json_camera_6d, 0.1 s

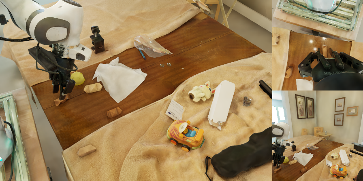R -288 12 990, -26 83 49, -67 -52 52, 45. Camera 777, 0 -69 -72
{"arm": {"position": [-0.288, 0.012, 0.990], "rotation": [-0.690, 0.195, -0.696, -0.675, -0.522, 0.522], "gripper": 0.045}}

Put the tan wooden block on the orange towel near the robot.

{"arm": {"position": [-0.261, 0.015, 0.936], "rotation": [-0.724, 0.192, -0.662, -0.634, -0.562, 0.531], "gripper": 0.050}}
